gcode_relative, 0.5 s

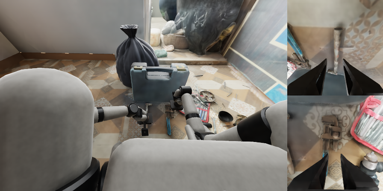R 513 -166 99, 17 1 -98, 3 -100 -1, 31. L 410 53 78, 23 -14 -96, -2 99 -15, 40. Base. Camera 60 60 733, 69 2 -73, 3 -100 0

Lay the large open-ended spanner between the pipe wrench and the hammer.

T1 G91 G1 X-1.2 Y1.6 Z3.6 A0.2 B0.0 C0.1 S30.8
T2 G91 G1 X-4.4 Y-0.6 Z0.0 A0.2 B0.4 C-0.3 S40.4
